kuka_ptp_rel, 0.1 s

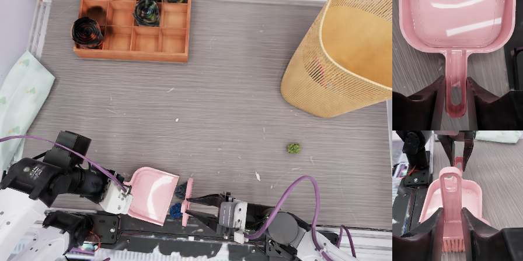R joints 60 70 6 66 -26 -1, 93 9 148, 6 100 3, 100 -6 2, 22. L joints -13 61 36 -65 33 91, 124 211 66, -12 -54 -84, -97 24 -1, 25. Camera 161 -1 751, 18 1 -98, 7 -100 0

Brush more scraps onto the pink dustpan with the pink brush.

R: PTP_REL {A1 -0.33, A2 1.24, A3 0.53, A4 0.52, A5 -0.37, A6 1.00}
R: GRIP(0.0)
L: GRIP(0.0)
